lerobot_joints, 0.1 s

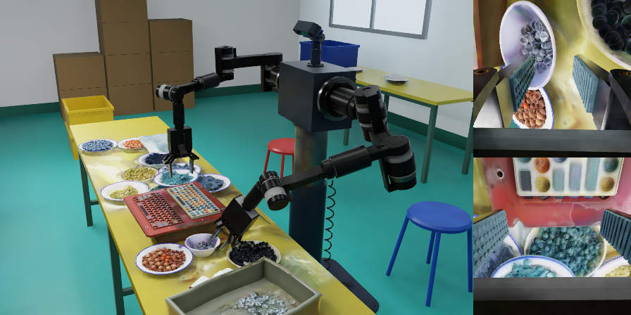R joints -2 91 -34 89 89 -61, 530 -145 144, 0 -1 -100, 99 12 0, 83. L joints 20 19 -84 62 -50 -28, 518 334 81, 29 -50 -82, -41 71 -58, 39. Camera 945 1677 899, -32 -88 -34, -94 34 0
{"right_j1.pos": -2.0, "right_j2.pos": 91.2, "right_j3.pos": -34.1, "right_j4.pos": 88.6, "right_j5.pos": 88.7, "right_j6.pos": -61.3, "right_grip.pos": 98, "left_j1.pos": 19.5, "left_j2.pos": 19.2, "left_j3.pos": -84.1, "left_j4.pos": 61.7, "left_j5.pos": -49.5, "left_j6.pos": -27.5, "left_grip.pos": 46}

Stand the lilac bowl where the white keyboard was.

{"right_j1.pos": -2.0, "right_j2.pos": 91.2, "right_j3.pos": -34.1, "right_j4.pos": 88.6, "right_j5.pos": 88.7, "right_j6.pos": -61.3, "right_grip.pos": 100, "left_j1.pos": 19.6, "left_j2.pos": 19.8, "left_j3.pos": -84.0, "left_j4.pos": 62.4, "left_j5.pos": -49.5, "left_j6.pos": -27.7, "left_grip.pos": 40}
